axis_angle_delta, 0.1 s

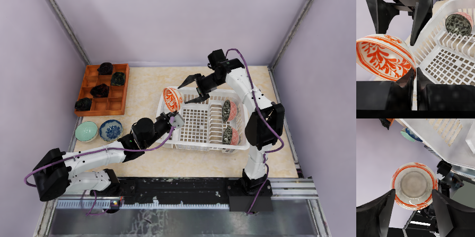R 342 -23 267, -3 79 -61, -78 -40 -49, 66. L 267 11 242, 73 -68 -7, -61 -60 -52, 4. Camera -154 -17 947, 48 3 -87, 0 -100 -3

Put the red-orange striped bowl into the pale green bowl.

right position: 0.3 -0.9 0.0; rotation: -0.93 0.23 -0.28 0.5; gripper: 6.7
left position: -0.3 1.2 0.6; rotation: 0.60 0.69 0.41 0.9; gripper: 0.0
